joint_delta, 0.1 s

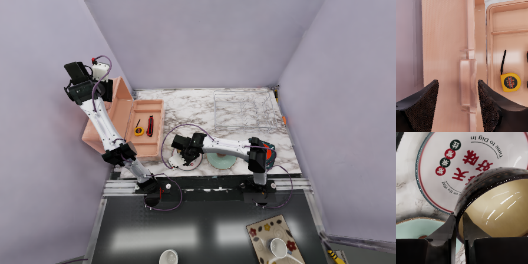R joints 72 111 97 -61 -2 -56, 145 81 117, 2 26 -97, 79 59 18, 7. L joints 29 102 138 -75 14 32, 362 491 386, 76 20 -63, 0 -95 -30, 49. Camera -167 41 950, 49 0 -87, -1 -100 0

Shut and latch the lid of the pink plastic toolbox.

R501500459542501501493 L500500499498497499501
